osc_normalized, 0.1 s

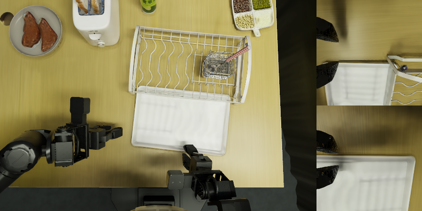R 189 -103 30, 29 24 -93, 96 -10 28, 25. L 277 160 76, 18 -33 -93, -10 -94 32, 41. Camera 301 -2 866, 8 0 -100, 0 -100 0

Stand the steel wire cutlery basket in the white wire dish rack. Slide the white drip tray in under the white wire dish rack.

[0.000, 0.006, -0.014, 0.000, 0.000, 0.000, 0.44, 0.000, 0.000, 0.000, 0.000, 0.000, 0.000, 0.10]
